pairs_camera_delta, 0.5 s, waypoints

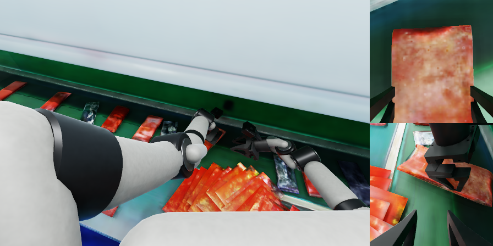R 198 90 732, -77 12 63, 35 -75 57, 35. L 115 59 851, 32 36 88, 75 47 -47, 78. Base. Camera 700, 0 -70 -72

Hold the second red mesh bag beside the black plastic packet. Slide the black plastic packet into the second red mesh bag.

R: position x=+1 y=-5 z=-1 rotation rx=+0.5 ry=-0.3 rz=-0.3 grip=+1 | L: position x=+3 y=+14 z=+15 rotation rx=+0.1 ry=+0.7 rz=+0.8 grip=-40 | base forward=+0 left=+0 turn_left=+0.0
